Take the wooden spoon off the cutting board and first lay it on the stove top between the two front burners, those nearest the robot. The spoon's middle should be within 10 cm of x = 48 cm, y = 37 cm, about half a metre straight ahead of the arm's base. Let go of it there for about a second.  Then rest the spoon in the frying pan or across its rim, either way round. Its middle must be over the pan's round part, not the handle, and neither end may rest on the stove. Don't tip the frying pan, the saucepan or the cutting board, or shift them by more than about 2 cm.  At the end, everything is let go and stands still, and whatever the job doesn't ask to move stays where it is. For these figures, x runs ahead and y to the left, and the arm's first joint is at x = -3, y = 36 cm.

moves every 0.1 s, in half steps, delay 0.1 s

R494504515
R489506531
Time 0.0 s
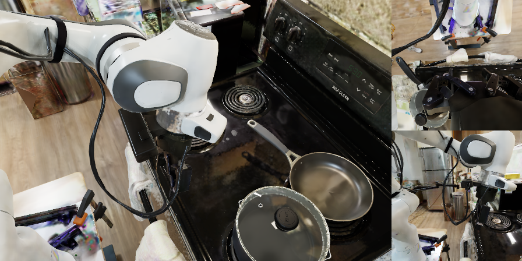C549 R481644332480596479461512591089e390545296

R480514559500502500500
R471520583501506497500
R462528616501514497500
R456532635503518495500
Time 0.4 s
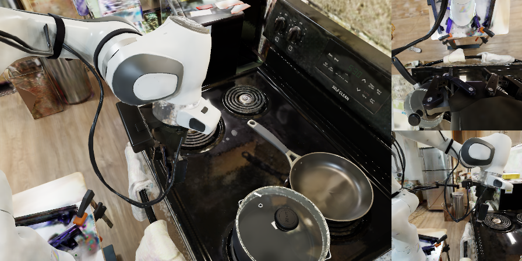C549 R477646340480596479461512591089e391545297

R451538653502526493500
R449540664502534493500
R449538671501542491500
R453538676503546491500
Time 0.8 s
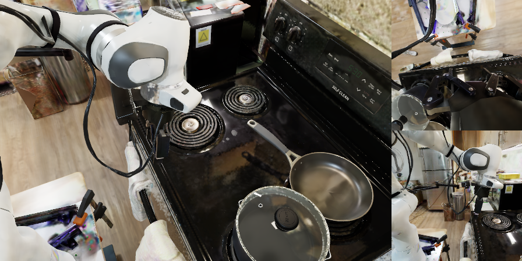C549 R469651361482597481472513595089e394544301

R453536678503550491492
R451536678503554491492
R451538678503558491489
R450538681503560489495
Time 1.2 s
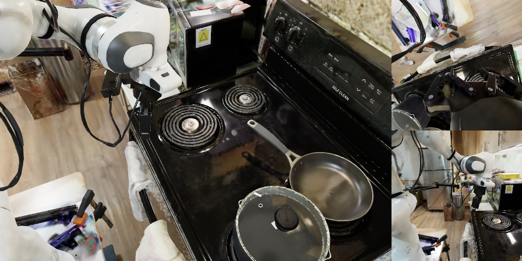C549 R461657385485598486496514599080e401545309

R449538683503560491491
R451538683503560491495
R455540681503558489489
R458542680500556487494
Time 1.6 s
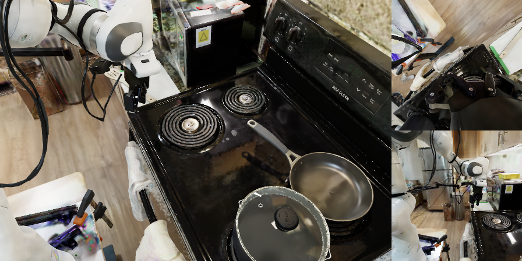C549 R451663411488599492526511596070e409547319

R457544683500554487489
R456546685501550489494
R459550682501544491491
R462554677502540493495
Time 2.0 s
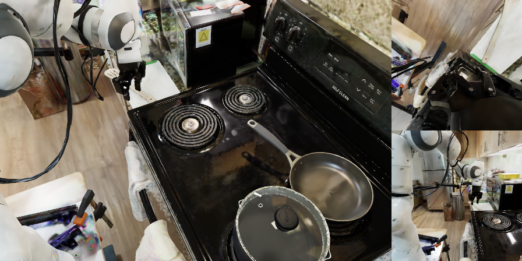C549 R442668435493600495550508586057e418553333

R471558661500532494493
R477562649501526496500
R483560626499518496500
R488558609497514497500
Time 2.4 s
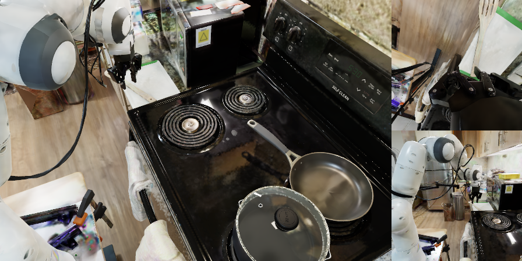C549 R435677457495600497562505578050e423564348

R493550587497510497500
R497542573497508497500
R501530554497506497500
R506520542
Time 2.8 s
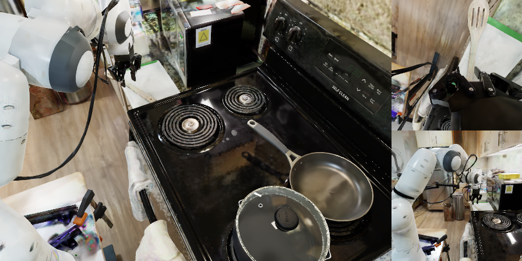C549 R431685468495600497565505576050e425574358

R509510528
R510502518
R512498511
R511496507
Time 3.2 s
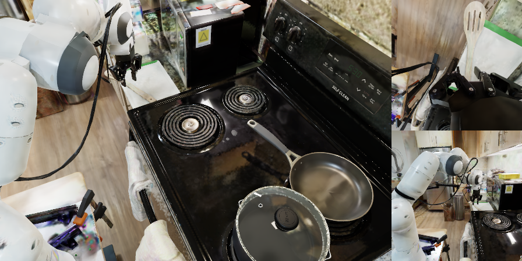C549 R431687472494600497565506575050e425579362

R510496505
R509496503
R506498504
R503500503
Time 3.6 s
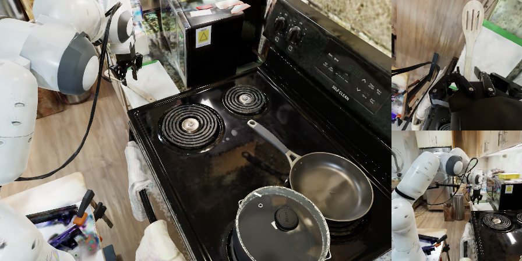C549 R432687472496600496566506575050e425579362

hold
hold
hold
hold
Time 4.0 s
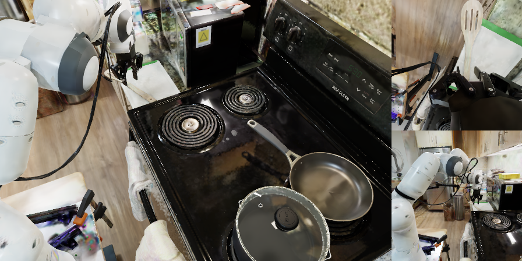C549 R432687473496600496566505575050e424580363

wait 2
R501504502
R501510504
R502512506
R503516508
R503518509
R503516509
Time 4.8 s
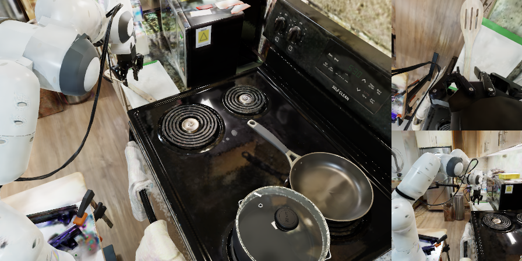C549 R432688473496600495567506574050e425581363

R503518509502502499500
R501518510
R501516510
R502518512
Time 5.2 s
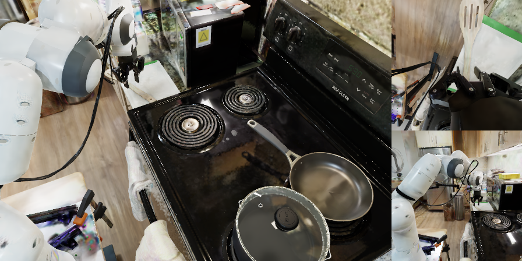C549 R433691473496600495567506574050e425582364

R502520512503502501500
R502518512
R500520513
R500520513
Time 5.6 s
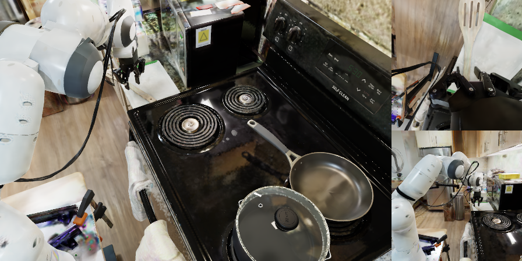C549 R433693473496600494567507574050e425584365

R500518513
R500518513
R500520513
R499516511506502498500
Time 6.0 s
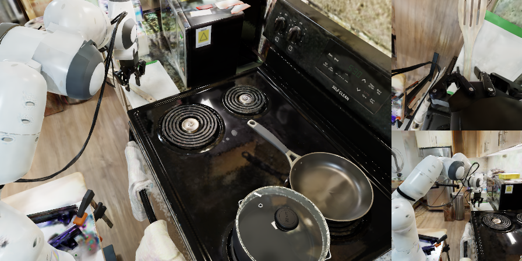C549 R433695473496600494567508573050e425585366

R499518511506502498500
R499520511
R499518509
R500500500500500500500
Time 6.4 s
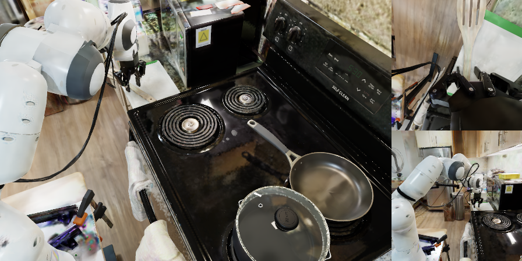C549 R433696474496600494568507573050e425586367

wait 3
R500500500502500499500
R498498501504500501500
R498498501504500501460
R498498501504500501460
R497500499504500501460
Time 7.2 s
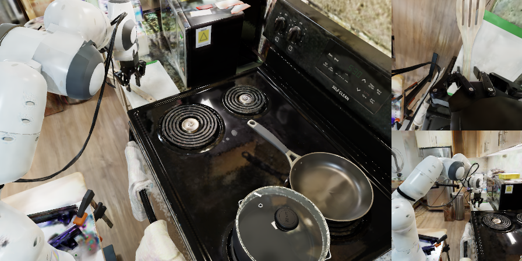C549 R433696474497600495568506573041e425586367

R496500495503500501464
R497502492503500501473
R497502492501500502476
R497502492501500502476
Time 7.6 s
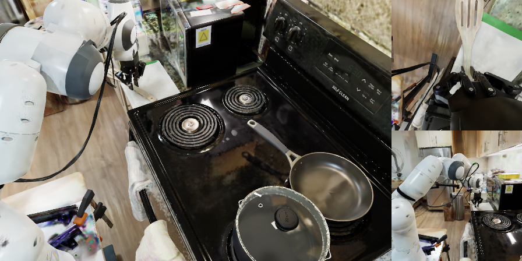C549 R433696475497600496568505573024e425585366

R497502492499500503476
R498502494
R498502494
R499502496
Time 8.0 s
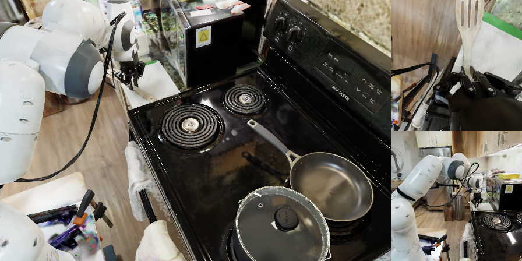C549 R433696474497600496568505573024e425585366

R499502496
R497486499
R497470499
R499440498
R499410498
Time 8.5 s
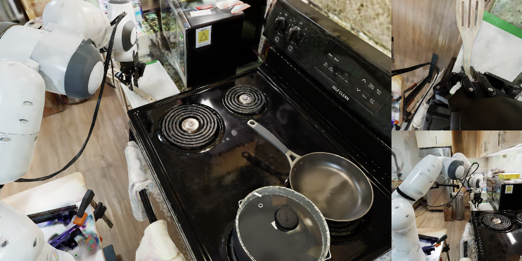C549 R433695474496600496569505572024e425584365

R508378487
R517356475
R538366450
R555384423500494500490
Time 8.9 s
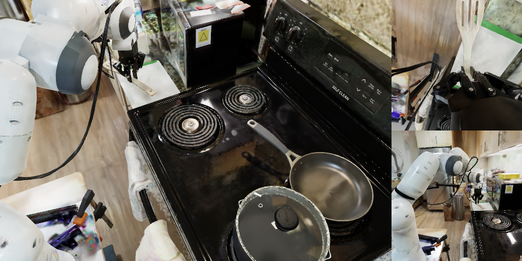C549 R435682472496600496569505572024e424578361

R576422393500490500490
R588450370500488500490
R595472359502484499490
R597480359504480499490
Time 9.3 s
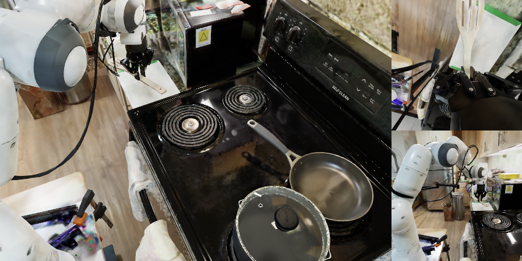C549 R448671458496600495567506574024e425567350

R597482359505476496490
R595480361505474496490
R594478364507472496490
R597478365507470496490
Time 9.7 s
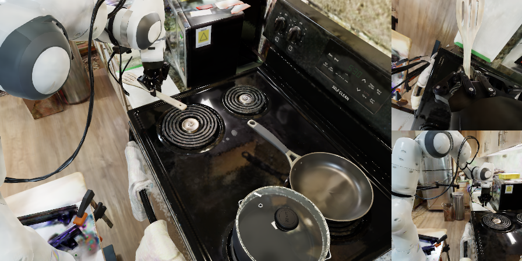C549 R464672436496600495560507580024e426558337

R598478369507468496490
R598476371507468496490
R600476374507468496490
R600476376507468496490
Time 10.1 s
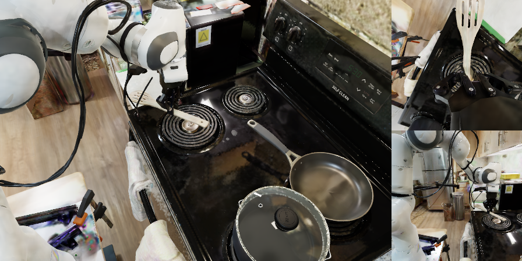C549 R480672414497600496549505587024e424552327

R602478380507468496490
R602478382507468496490
R605478383507470496490
R605478385507472496490
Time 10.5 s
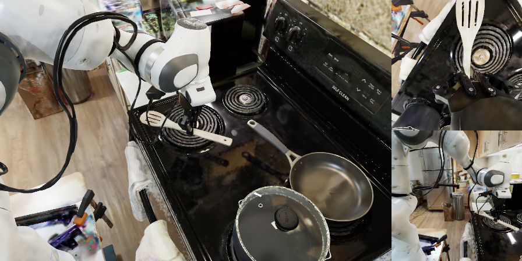C549 R496671392497600497537504593024e423550319

R605480392507476496490
R603482397507478496490
R593492412504482494490
R586502423503486495490
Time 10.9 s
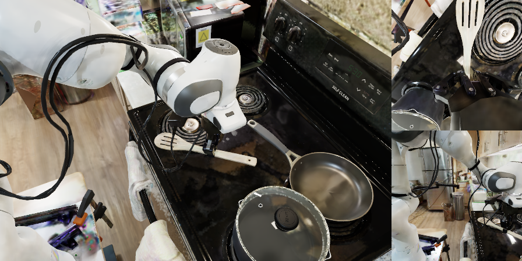C549 R511671372498600499529502596024e424549315

R571520447503488495490
R562538465503490497490
R549550488503492497490
R537554505501492497490
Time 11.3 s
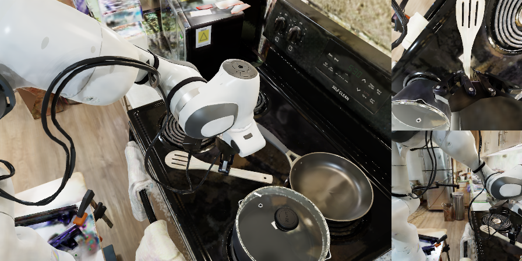C549 R519675359499600499526501597024e427550313

R530542515501492497490
R526530521501492497490
R526512521501492496490
R525498519501494496490
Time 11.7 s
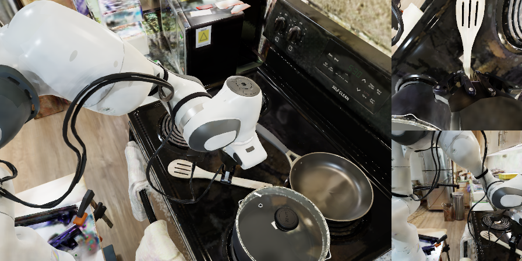C549 R520683358498600500526501597024e432552314

R525492519501494496490
R525488519501494496490
R525488519501494496490
R525488519501494496490
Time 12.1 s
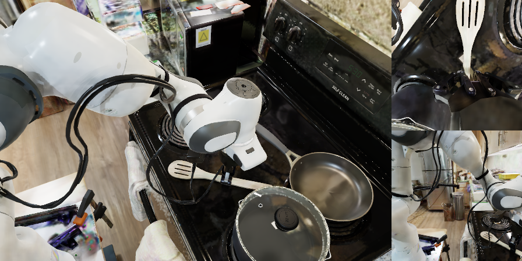C549 R520684358498600500526501597024e432552315

R523490518501494496490
R518494515
R512498511
R506504504
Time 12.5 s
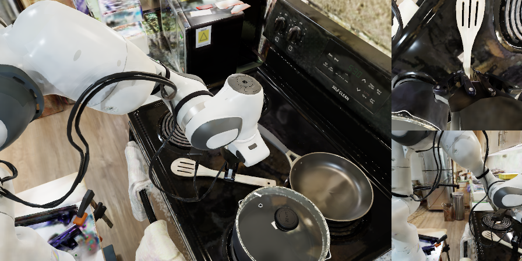C549 R522682360500600501524499597024e433552315

R504504499
R501504496
R501500496
R501498496
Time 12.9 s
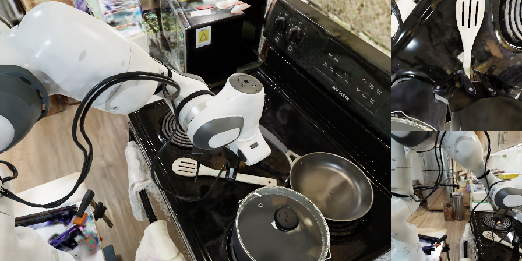C549 R523683361500600501523500597024e434553315

R499496496
R499498496
R499498496
hold
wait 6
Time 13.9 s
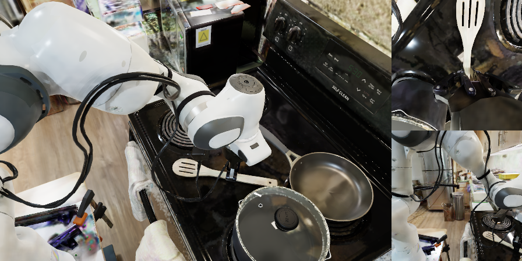C549 R523683360500600500523500597024e434553315

hold
R498504501
R498510501
R498514501
R498520501
R498526501
R498528501
R501530502
R501532502
R501530502
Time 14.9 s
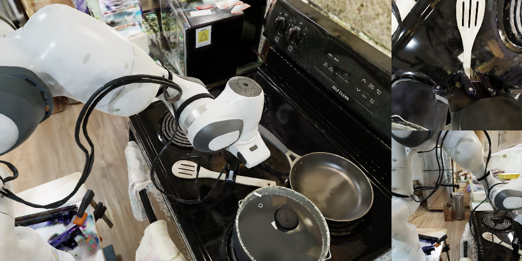C549 R523685360500600500523500597024e434553316

R501536502
R500500500
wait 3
R500500500500500500537
R500500500500500500537
R500500500500500500536
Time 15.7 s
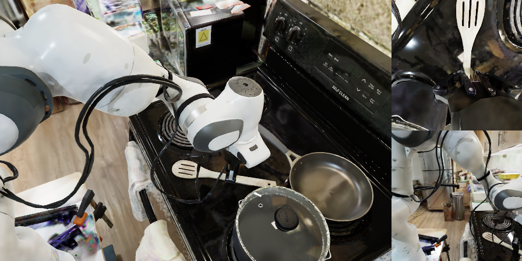C549 R523685360500600500523500597028e434553316

R500500500500500500527
R500500500500500500518
R500500500500500500509
hold
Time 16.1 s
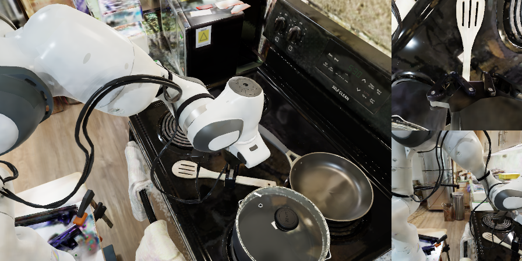C549 R523685360500600500523500597060e434553316

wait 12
R500502500
hold
R500504500500500500460
R500502500500500500460
R500502500500500500460
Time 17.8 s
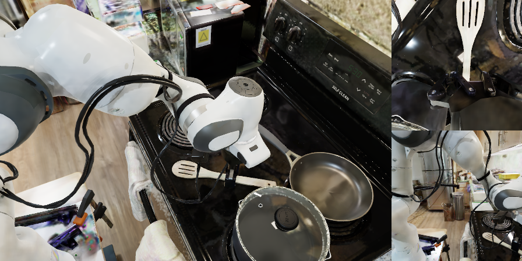C549 R523685360500600500523500597052e434553316

R500502500500500500460
R500502500500500500463
R500502500500500500473
R500502500500500500476
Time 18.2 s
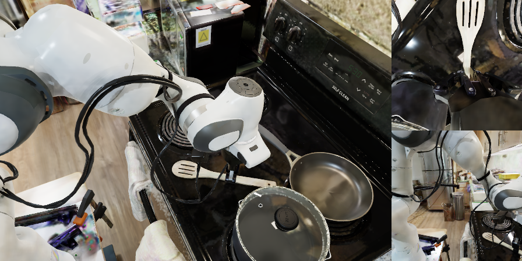C549 R523685360500600500523500597024e434553315

R500502500500500500477
R500502500500500500477
R500502500
R500502500
R500502500
R500502500
R500488500
R500474500
R500444500
R500414500
R512388498
R525372494
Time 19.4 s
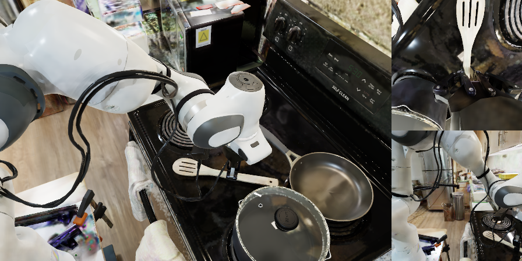C549 R524677360501600500523500597024e432552314

R557388488
R582408481501496502490
R618446474501492504490
R644476469499490504490
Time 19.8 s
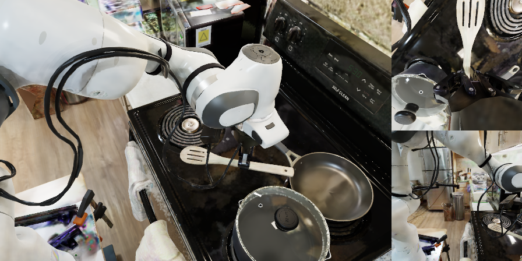C549 R532663358503600500524499597024e430551313

R667498470499488504490
R681510474500486506490
R682514478500486506490
R679512481499486504490
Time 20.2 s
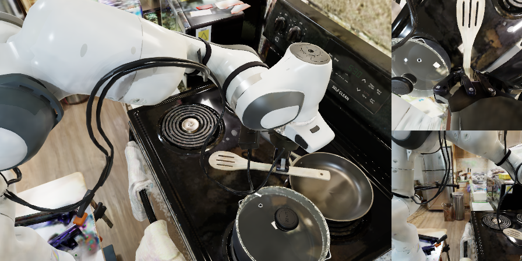C549 R553660351504600500521500598024e442557314

R666510485499488504490
R652508488499488504490
R634512492501490504490
R621514492501490504490
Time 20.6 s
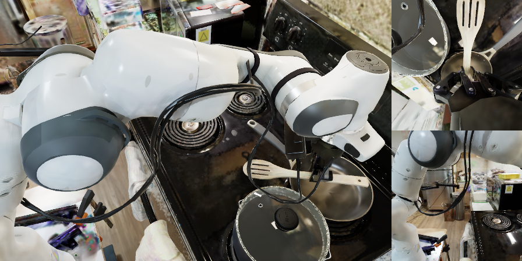C549 R575661347504600499518500598024e458571316

R601520494501492504490
R585524497501494504490
R563524500503494503490
R549522503503494503490
